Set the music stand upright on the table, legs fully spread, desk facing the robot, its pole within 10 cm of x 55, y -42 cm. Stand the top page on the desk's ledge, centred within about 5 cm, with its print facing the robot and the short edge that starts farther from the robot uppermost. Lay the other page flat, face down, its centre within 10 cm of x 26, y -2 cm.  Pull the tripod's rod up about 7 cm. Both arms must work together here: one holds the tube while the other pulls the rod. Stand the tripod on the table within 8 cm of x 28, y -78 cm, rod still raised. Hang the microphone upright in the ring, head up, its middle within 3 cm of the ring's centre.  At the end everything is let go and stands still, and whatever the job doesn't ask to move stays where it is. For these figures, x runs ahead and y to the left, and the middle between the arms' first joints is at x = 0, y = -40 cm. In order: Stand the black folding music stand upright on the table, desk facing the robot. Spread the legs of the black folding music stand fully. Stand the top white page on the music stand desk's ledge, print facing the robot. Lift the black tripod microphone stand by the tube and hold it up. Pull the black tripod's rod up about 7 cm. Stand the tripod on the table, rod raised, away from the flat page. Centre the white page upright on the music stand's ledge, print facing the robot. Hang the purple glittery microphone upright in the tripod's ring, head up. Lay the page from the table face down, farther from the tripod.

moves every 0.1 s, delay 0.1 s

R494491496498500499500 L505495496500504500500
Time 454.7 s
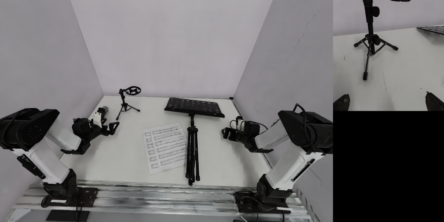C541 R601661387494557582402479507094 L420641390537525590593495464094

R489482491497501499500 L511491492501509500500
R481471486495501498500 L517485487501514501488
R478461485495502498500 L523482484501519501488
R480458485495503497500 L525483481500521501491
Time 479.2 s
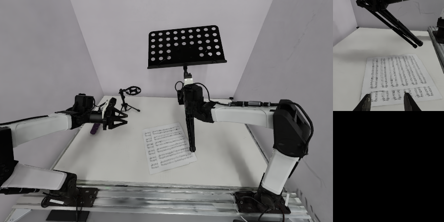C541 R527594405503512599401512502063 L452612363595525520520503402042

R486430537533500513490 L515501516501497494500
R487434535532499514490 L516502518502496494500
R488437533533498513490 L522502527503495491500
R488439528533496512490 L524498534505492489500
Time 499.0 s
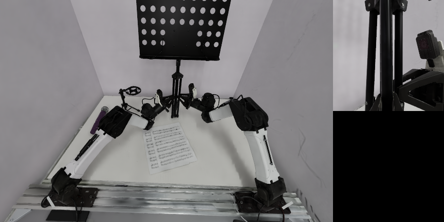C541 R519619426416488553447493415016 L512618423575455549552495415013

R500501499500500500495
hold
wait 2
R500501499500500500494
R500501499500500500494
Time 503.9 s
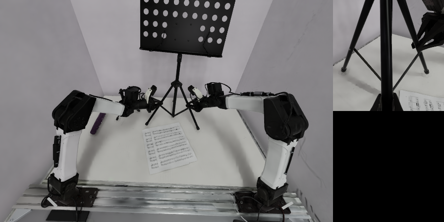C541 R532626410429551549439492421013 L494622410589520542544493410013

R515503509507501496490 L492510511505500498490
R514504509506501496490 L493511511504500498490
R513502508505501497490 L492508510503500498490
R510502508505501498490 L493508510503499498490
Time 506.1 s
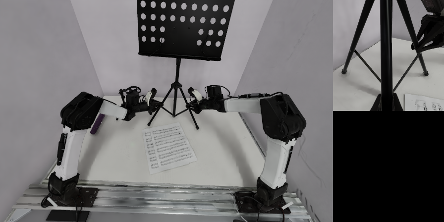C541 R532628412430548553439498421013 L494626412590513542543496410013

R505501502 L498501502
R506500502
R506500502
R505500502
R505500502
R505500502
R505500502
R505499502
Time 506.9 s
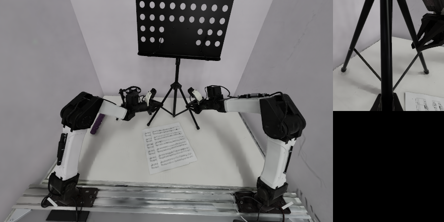C541 R532629412430548552439498420013 L494627412590514542543496410013

R505499502
R505499502
R504499502
R504499502
R504499502
R504501501 L499500500
R504502500500500500490 L498501500
R503503500 L498502499
R503505499 L498503498
R503505499499500500514 L498503498500500500514
R503505499499500500511 L498503499500500500512
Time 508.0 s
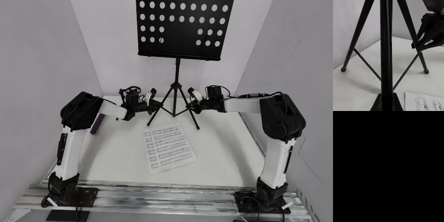C541 R533629412430548553439498420018 L493627413589514542543496410018

R503504499499500499510 L498503498500500500511
R495502496 L505504493
R487499493 L513504487500504500500
R483498491499497501500 L518505482499506500500
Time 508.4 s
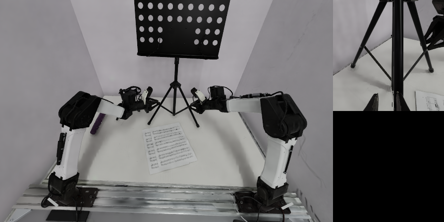C541 R537630414432549555437499422024 L488626417587513548548497413024

R484498491499497501510 L516506483499506500510
R486498492499497501510 L514506485498505501510
R488498493499497502507 L508507489498504501507
R492497496 L502506494498502501500
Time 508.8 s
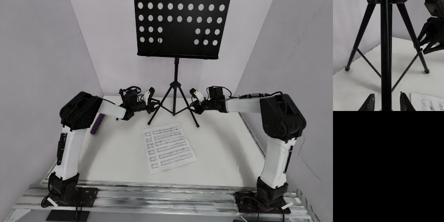C541 R535631413432550554438500421033 L493626414589513544545498411033

R497496499 L498505497
R499496500 L498504499
R506491494 L489500495
R514486488 L479498491
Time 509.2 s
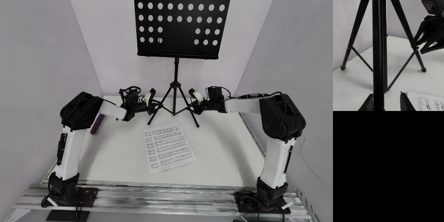C541 R534631412431550553438499421033 L493627413589514544544497410033

R524479480 L470495481499500502500
R532467476 L467484474501500502500
R526468473503503501500 L478475467502499505500
R517477471502507499500 L490473462501498508500
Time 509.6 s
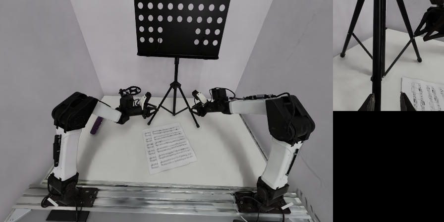C541 R542627405432551553437496423033 L483627404588519543545494411034

R507493469500509498500 L500479459499497512500
R504499480499508498500 L502492472498496511500
R501501482499511497500 L504501470496495513506
R501500483500515497500 L500507470495493515506
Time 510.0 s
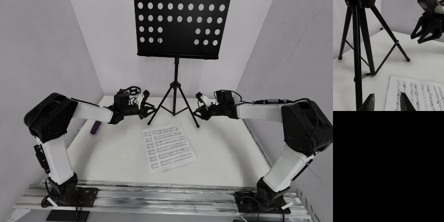C541 R542629398436555554433495426033 L486620393588523542544497410035

R500502477500518497500 L497509463493491517500
R500495485502514498500 L498502473496493513500
R503493489503516499500 L498498472497493513500
R504496489503518498500 L496503472496492515500
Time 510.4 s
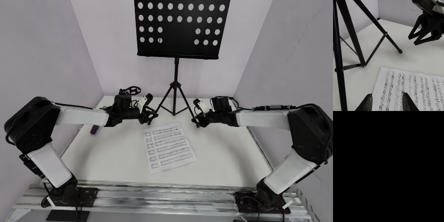C541 R541634388446561558425495435033 L487619381582536544548498412039

R504502481501520498500 L495507466494491517500
R497506476501522497500 L497504470496493514500
R497508477501525498500 L494505482497493511500
R500507485501524498500 L491510496497493509500
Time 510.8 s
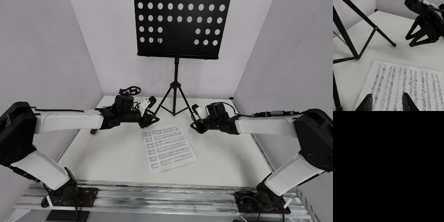C541 R537641377457566561416496445033 L489617371578545545549501413039

R499510495502522499506 L490512501497493508500
R498509505504521501506 L494508500498495506500
R496514508504519500500 L495503500499496504500
R494517507504516500500 L497500499500496503500
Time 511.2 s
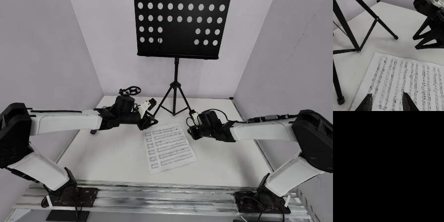C541 R535645375467567566410497457039 L487620370574550546552501415039

R494511507504513501500 L498497499500497502500
R497501510505511502500 L498496500500497502500
R498497511506509502500 L498496500500497502500
R497496511506508502500 L499496500500497502500
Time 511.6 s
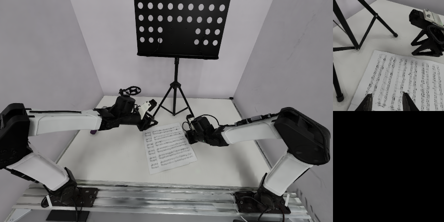C541 R533651374473568568407498464039 L487621369573551545552501415039

R495497510506507502500 L500495500501497501500
R494498509505507501500 L500493500501497501500
R494497510505506501500 L499492501501496501500
R493496511505506501500 L499492501501496501500
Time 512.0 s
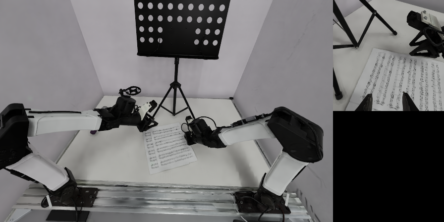C541 R532654373475569568406499467039 L487621368572553545552501415039

R494492512506506502500 L499492501501496501500
R494487513506505503500 L499493503502497500500
R494484513507504503500 L499492504502497500500
R495484513507504503500 L499493504502497500500
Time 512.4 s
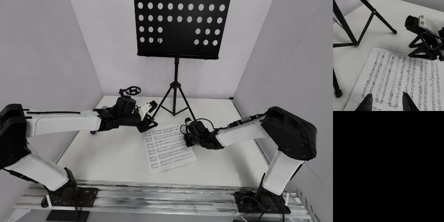C541 R531656373477569568405499469039 L487621368571553545553501415039

R495484513507504503500 L499493504502497500500
R496485512506504502500 L500493504
R496487510505503502500 L501494503
R498491507503502501500 L501494502
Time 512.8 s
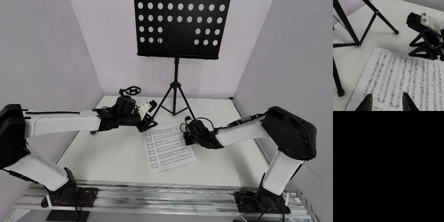C541 R530653376477566572404499471039 L486621368570553547555503416039

R500497503 L502495502
L502495501
L501497500
hold
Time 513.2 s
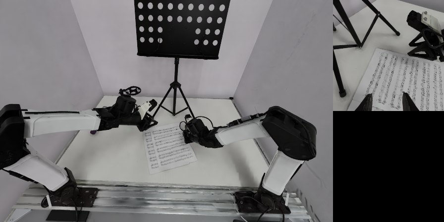C541 R530652377478564573404499472039 L487620369570552548555503417039

hold
hold
R498513500 L490501504500499500500
R496525501 L479501509500498499500
R496531501 L467502514501497499500
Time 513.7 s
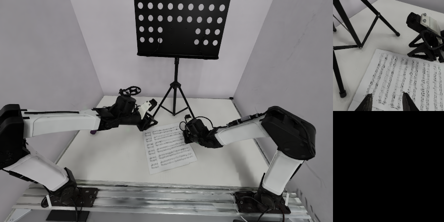C541 R530656377478565573404499472039 L485618370570551550556503417039

R497529500 L457506518501496499500
R498521499 L454512517500497500500
R499516498 L456514515500498500500
R502517496 L458513514501500499500
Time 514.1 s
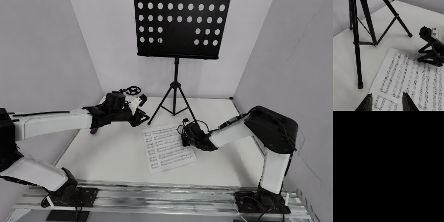C541 R528661378478565573404499472039 L472617376567550555563502422039

R504518494 L459511513501500499500
R505515494500500499481 L459510514502500499500
R505511494499500499481 L460508514503500499500
R507511493499500498487 L460509513503501498500
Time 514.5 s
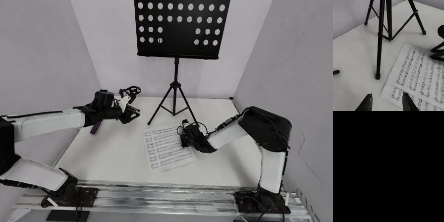C541 R527663379477563574404498472021 L458618383563549560568502426039

R507511492498500498490 L460509513502501498500
R507511491498500498491 L460509513502501498500
R507512491497500498494 L461508513502501498500
R507511492497500498494 L466510511502502499500
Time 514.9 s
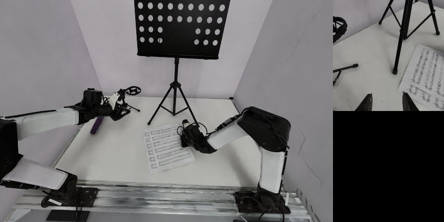C541 R528663379477562575404497473011 L442617390560546565573503431039

R506511493497499497494 L469512511502502499500
R505511493497499497491 L472513511501502499500
R505511493497499496492 L472511511501502499500
R505499491496500496492 L472510513502502498500
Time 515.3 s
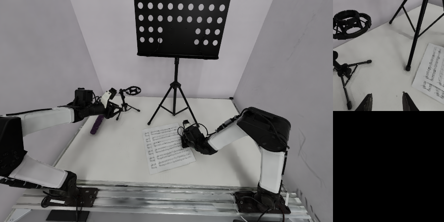C541 R528663379477561576404496473009 L433619393558545567575502434039

R505487489496500496492 L472508515503502497500
R506472486496501497492 L476505516504502497500
R505458486497502498492 L479503515505502497500
R503447489499504500492 L482501513505502498500
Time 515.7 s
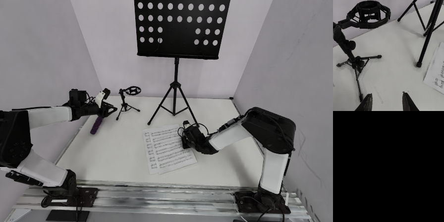C541 R530661373480568571404501473009 L424622398557543570577501436039

R500451498503504502492 L489500509505503498500
R497443503505505504492 L491503509505503498507
R495438505506506505492 L493505510505503498507
R495429504506506505492 L492508511505502497505
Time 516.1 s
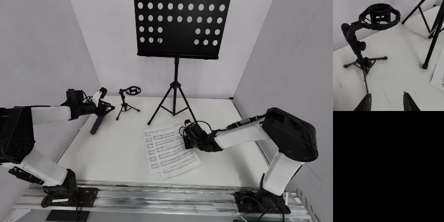C541 R532655369484570569404503474009 L421621400557541571577502437045

R493433507507506507492 L493508509504502498500
R495433506507506507492 L493508509505502497500
R499436504506507505492 L493509508504501497500
R499431501506506504492 L491512509504501496500
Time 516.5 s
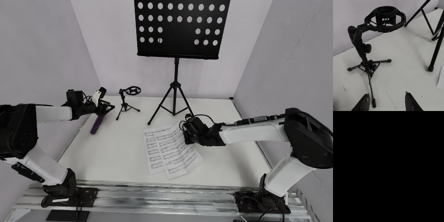C541 R531643368485570570403503477009 L420622403557537573578505437045

R497435503507506506492 L493513506502501496500
R499433502508506507492 L493514505502501496500
R502434501507506506492 L492514505502501495500
R502428499507506505492 L491516506502500495500
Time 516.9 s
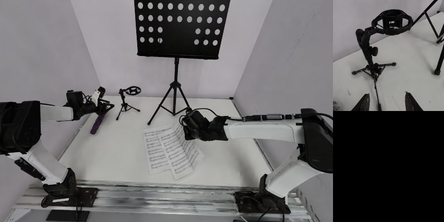C541 R530631366487570571402503479009 L417622407557532576578506438045

R500434502507506506492 L492517503500500496500
R501432502509504507492 L494518502500500496505
R504434500510503507492 L497517501500501496505
R503428499512501508492 L496519501501501495500
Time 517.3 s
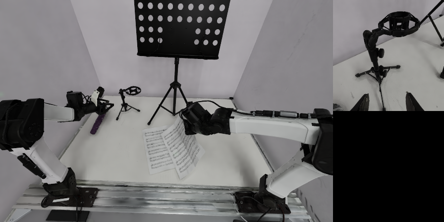C541 R530621365488569572402504480009 L416623409557529577579506439050

R501433501512501509492 L497520499499501496500
R500429503516498511492 L496520500500501496500
R500428504519495511492 L496518502501501496500
R500433505519494510492 L496518501501501496500
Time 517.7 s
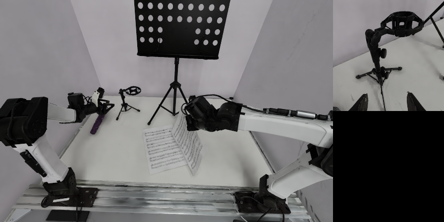C541 R530608363482563576403501477009 L416625412557525578580505440050

R497426505523491513492 L495521502501500495500
R496425505525489514492 L494520503502500495500
R495423504527487514492 L494521505502500495500
R493419503528486515492 L493522505502500495500
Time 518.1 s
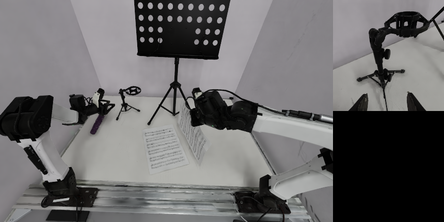C541 R530597363472551581405499468009 L415628414557521579580505441050

R492416503529484516492 L494519504502500495500
R492415502529484517492 L494515503503500495500
R493414503528484517492 L495512502503500496500
R496427503523489515492 L495510500502500497500
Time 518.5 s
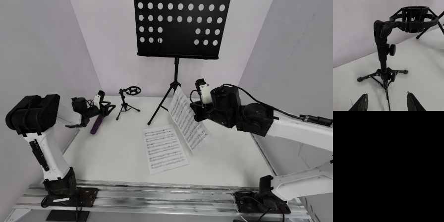C541 R527583362455532584412498453009 L414631417557517580581503442050

R497426502523490515492 L495510499502500498500
R498432501520491514492 L495511499
R500424502521492515492 L495513499501500498500
R502416503521492517492 L495515500
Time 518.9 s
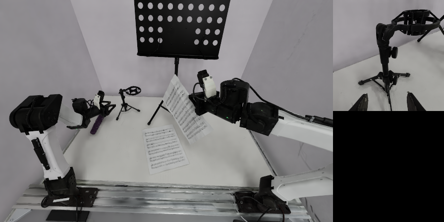C541 R524575363447521582416499446009 L414631418557514581582504442050

R503422501519494516492 L495513499
R504428500517496515492 L495511498
R503426500517496515492 L494510499500500498500
R504434500515497514492 L495510499
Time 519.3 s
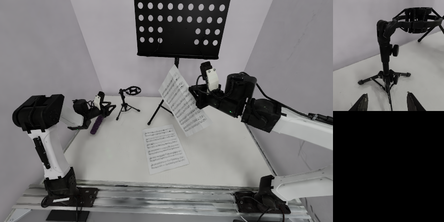C541 R523566364441512580419498441009 L414633418557513581582503443050

R504421503518496516492 L496511499
R504415503519495518492 L497508498
R504423502517496516492 L498506498
R504419501519495516492 L498506497
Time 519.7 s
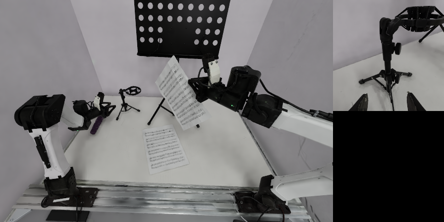C541 R522557367439503579421497439009 L413633418556512582582503443050

R506430498517496514492 L498507497
R506423500518496515492 L498507497
R506416500519495517492 L499506498
R507422498518496515492 L500504498
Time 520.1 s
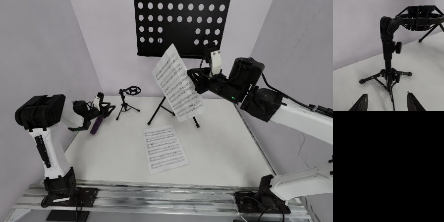C541 R520549368436495576424496435009 L413634418557512581582502443050

R509419497519496516492 L501503498
R511431494517497514492 L500502498
R510424497519497515492 L500502498
R510418499520496517492 L500502498
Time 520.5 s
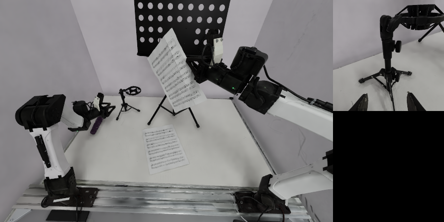C541 R518539370433486573427495432009 L413635418557512581582502442050

R511424497519497516492 L500502499
R512419496520497517492
R514432491517498514492
R514426500519500516492
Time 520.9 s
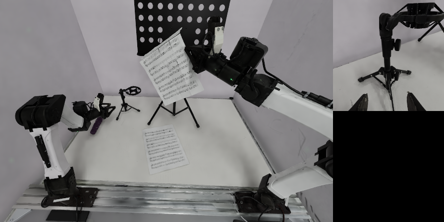C541 R517530373433477570429496430009 L413635418557513581582502442050

R515426509520504517492
R515427512520505517492
R516433519520509518492
R519438520519512518492
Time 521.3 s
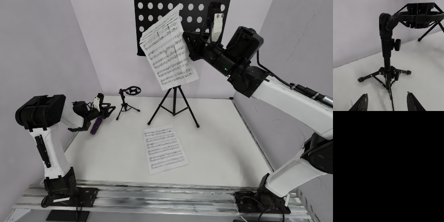C541 R514522380436467569428496431009 L413635418557513581582502442050

R522441515518512517492
R525444513518513516492
R527446509517513515492
R529444507517513514492
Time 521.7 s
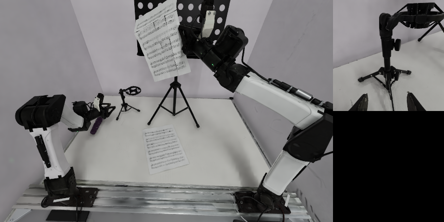C541 R512518390446457572422494438009 L413635418557513581582502442050

R529447505516512513492
R528452502514510512492
R528455499514509511492
R527457497513508511492
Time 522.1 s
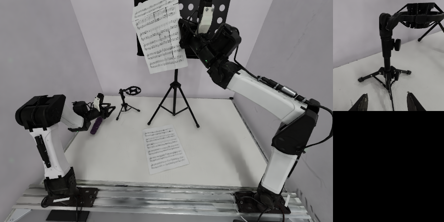C541 R512515395452452574418494443009 L413635418557513581582502442050

R526457496513508510492
R526458496513508510492
R526458496513508510492
R527460494512507509492
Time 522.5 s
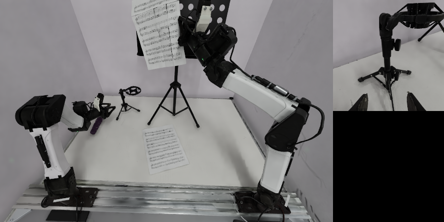C541 R512514398456449574416493446009 L413635418557513581582502442050

R527461492511506508492
R527462489511505508492
R526461487511504508492
R525463487511504507492
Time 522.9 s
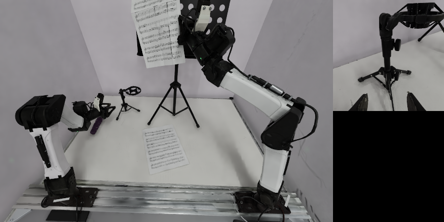C541 R513513398458448575415492447009 L413635418557513581582502442050

R525463487510504507492
R523467487509503507492
R516476489507502505492
R508488493504501503492
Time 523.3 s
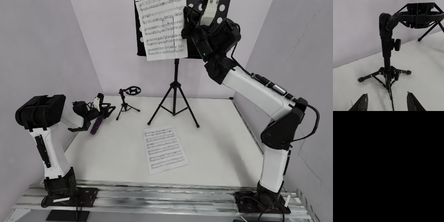C541 R518505396464440571414492449009 L413635418557513581582502442050

R504494495
R502497497
R501498498
R501498498
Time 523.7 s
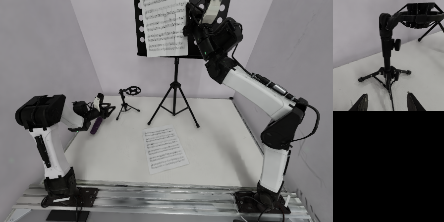C541 R518505396464439571414492450009 L413635418557513581582502442050

R501499498
R501499498
R501499498
R501499498
R501499498
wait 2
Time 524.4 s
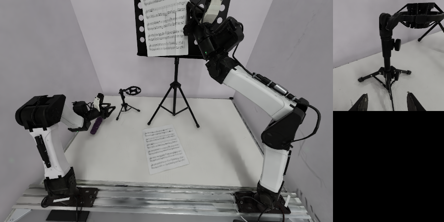C541 R519504395465438570414492450009 L413635418557513581582502442050

R498503502
R497505503
R496505503
R497504503
